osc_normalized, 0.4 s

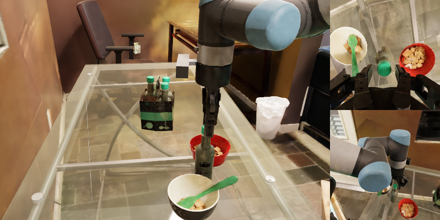R 408 -133 173, 1 0 -100, 28 -96 0, 42. Camera 295 433 497, 33 -83 -45, -93 -37 0

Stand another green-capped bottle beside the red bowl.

[0.002, -0.003, 0.127, 0.000, 0.000, 0.000, 0.01]
